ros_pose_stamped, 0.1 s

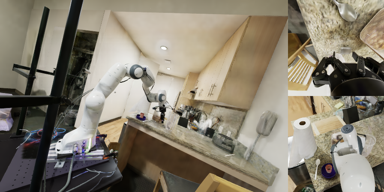R 691 -121 55, 23 -25 -94, 85 52 7, 68. Camera -208 -668 344, 68 73 -8, 71 -63 30
pose: {position: {x: 0.6910, y: -0.1210, z: 0.0555}, orientation: {x: 0.488, y: 0.856, z: -0.051, w: 0.164}}
gripper: {position: 0.0677}

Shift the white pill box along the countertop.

pose: {position: {x: 0.6957, y: -0.1204, z: 0.0519}, orientation: {x: 0.492, y: 0.853, z: -0.049, w: 0.169}}
gripper: {position: 0.0674}
